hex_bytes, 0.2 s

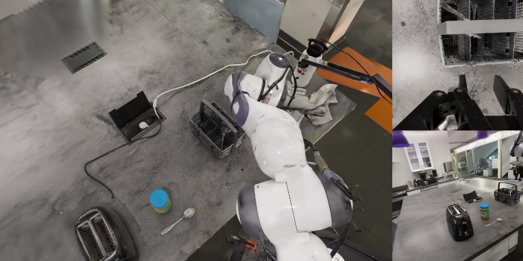R 182 980 593, -18 98 5, -60 -15 78, 40. Camera 1219, -1 89 46, 100 1 0

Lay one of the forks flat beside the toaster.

7CE7FF8348048188028D0
